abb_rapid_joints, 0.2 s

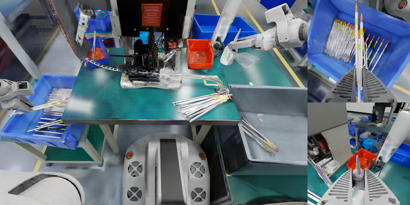R joints -29 -68 -24 -101 56 -70 36, 659 -268 220, 63 48 -61, 61 -79 0, 33. L joints -40 73 158 -56 -25 -7 -53, 497 689 -40, 24 9 -97, -91 -33 -25, 17. Camera 23 76 660, 59 0 -81, 0 -100 0
T_ROB_R: MoveAbsJ [-28.6,-67.6,-24.4,-101.2,56.1,-69.6,36.0], vmax, fine, tool0;
T_ROB_R: g_MoveTo 32.9;
T_ROB_L: MoveAbsJ [-40.1,73.3,157.6,-56.3,-25.5,-7.1,-53.1], vmax, fine, tool0;
T_ROB_L: g_MoveTo 16.7;

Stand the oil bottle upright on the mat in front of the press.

T_ROB_R: MoveAbsJ [-28.5,-67.7,-24.7,-101.2,56.6,-69.4,35.7], vmax, fine, tool0;
T_ROB_R: g_MoveTo 0.0;
T_ROB_L: MoveAbsJ [-36.3,74.3,157.9,-59.7,-26.1,-3.7,-46.0], vmax, fine, tool0;
T_ROB_L: g_MoveTo 0.0;
